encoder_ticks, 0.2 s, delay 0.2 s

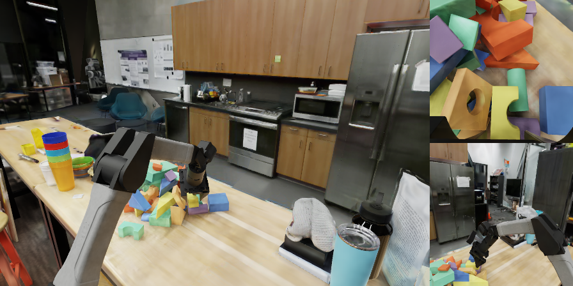R joints -3 125 101 -36 -26 -36, 509 27 70, 47 41 -78, 64 -76 -2, 50. Camera -136 -382 556, 85 42 -33, 45 -89 1
2018,3468,3193,1640,1756,1644,50

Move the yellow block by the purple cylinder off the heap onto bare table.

2027,3477,3180,1670,1773,1655,51
